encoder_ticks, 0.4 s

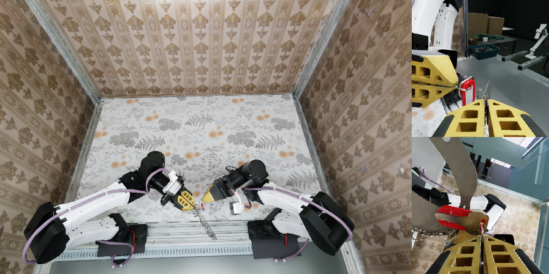R joints 38 66 20 66 -83 -90, 62 -38 258, -54 84 3, -26 -20 94, 2. L joints -51 64 35 7 78 18, 44 11 249, -60 -80 -8, -80 59 9, 2. Camera -148 -39 973, 53 -1 -85, -3 -100 -1
2475,2804,2273,2803,1105,1024,2,1464,2776,2443,2127,2932,2250,2

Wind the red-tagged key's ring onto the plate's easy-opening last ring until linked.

2480,2795,2269,2774,1106,1008,0,1467,2776,2443,2127,2931,2250,0
